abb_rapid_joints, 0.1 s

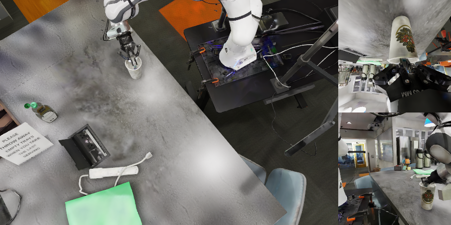R joints -39 37 14 -100 37 102 -139, 560 -91 151, -4 80 -60, -100 -4 2, 16. Camera 620 616 1429, -11 -28 -95, -94 33 1
MoveAbsJ [-39.3,36.7,14.1,-99.8,37.2,101.9,-138.5], vmax, fine, tool0;
g_MoveTo 15.5;

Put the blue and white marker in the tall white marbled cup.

MoveAbsJ [-38.8,38.2,14.1,-98.0,35.9,102.1,-139.3], vmax, fine, tool0;
g_MoveTo 32.0;
